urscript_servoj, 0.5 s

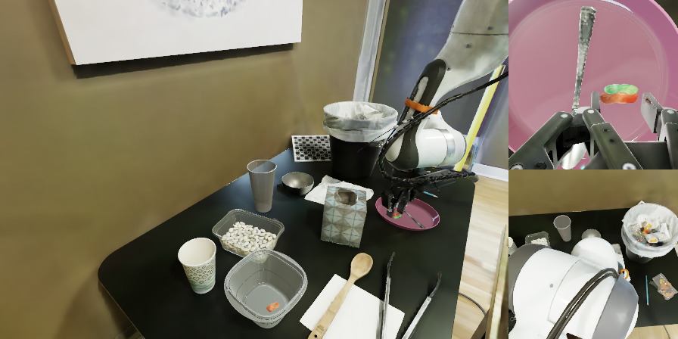R joints -23 30 -3 -146 16 176 -18, 370 -208 19, 0 0 -100, 42 91 0, 46. Camera 214 600 562, 63 -62 -47, -72 -70 -4
servoj([-0.4079, 0.5301, -0.0499, -2.5412, 0.2745, 3.0706, -0.3116])
rq_move(124)

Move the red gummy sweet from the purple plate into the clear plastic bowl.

servoj([-0.4158, 0.5451, -0.0417, -2.5321, 0.2750, 3.0799, -0.3173])
rq_move(133)
